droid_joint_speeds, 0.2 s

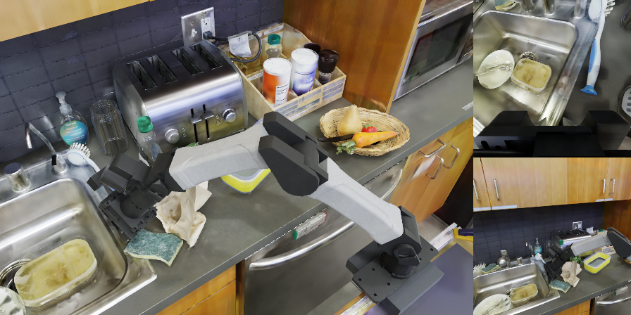R joints 46 143 114 -25 5 22, 406 422 16, 47 37 -81, 43 -89 -16, 35. Camera -169 530 799, 58 -41 -71, -58 -82 0

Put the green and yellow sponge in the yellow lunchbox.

[0.01, -0.15, -0.22, -0.12, 0.07, 0.26, 0.51]
